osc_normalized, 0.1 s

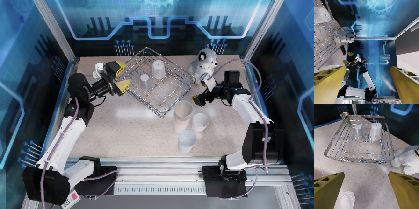R 364 -200 175, 49 65 -59, 79 -61 -1, 92. L 310 132 376, 59 -81 0, 1 0 100, 92. Camera -173 3 961, 51 1 -86, 0 -100 -1

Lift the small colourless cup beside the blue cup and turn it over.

[-0.081, -0.045, -0.026, -0.002, 0.006, 0.013, -1.00, 0.000, 0.000, 0.000, 0.000, 0.000, 0.000, -1.00]
